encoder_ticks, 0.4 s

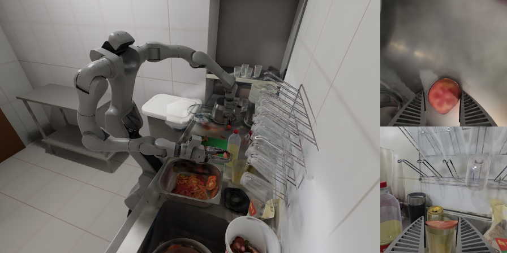R joints -90 -12 -11 -115 5 -14 7, 586 -77 208, 92 35 -19, 36 -93 1, 57. L joints -15 41 143 -43 -97 42 -29, 514 491 18, 5 0 -100, -26 -97 -1, 63. Camera 656 -802 878, -28 77 -56, 94 34 0
1027,1914,1926,739,2109,1891,2123,57,1878,2512,3673,1560,948,2528,1719,63

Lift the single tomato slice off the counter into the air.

1051,1918,1972,758,2129,1876,2115,53,1885,2507,3672,1570,945,2525,1709,53
